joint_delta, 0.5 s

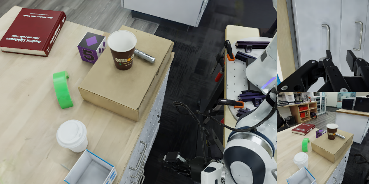R joints 66 36 2 -125 -87 125 69, 342 413 -77, 79 -18 -58, -56 15 -82, 32. Camera 387 614 647, 11 -53 -84, -98 -21 0

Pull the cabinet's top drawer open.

R521536481516448467524500
